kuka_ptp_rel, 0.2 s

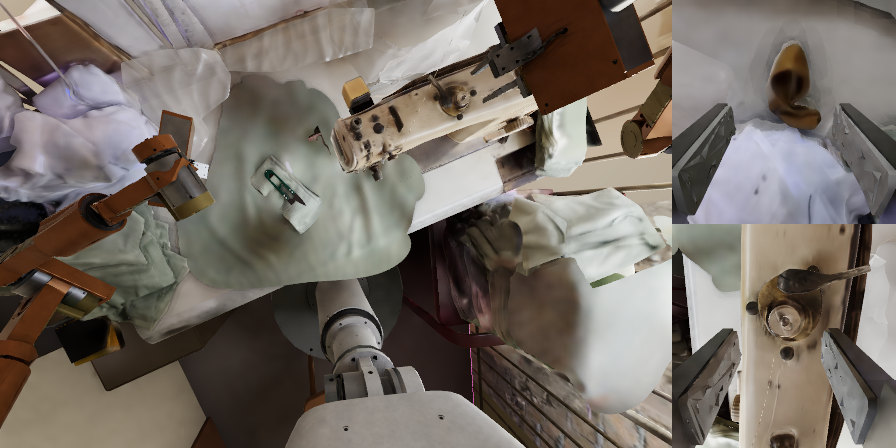R joints 158 -79 -104 -85 61 135 -53, 452 -189 294, -7 16 -99, 93 37 0, 35. L joints 57 82 -45 -103 -24 124 40, 393 355 70, 9 34 -94, -97 24 -1, 44. Camera 276 73 680, -4 -7 -100, -6 -100 8

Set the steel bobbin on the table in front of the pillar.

R: PTP_REL {A1 -1.15, A2 -0.02, A3 -0.68, A4 -0.16, A5 -0.56, A6 -1.23, A7 -0.48}
R: GRIP(34.3)
L: GRIP(44.0)
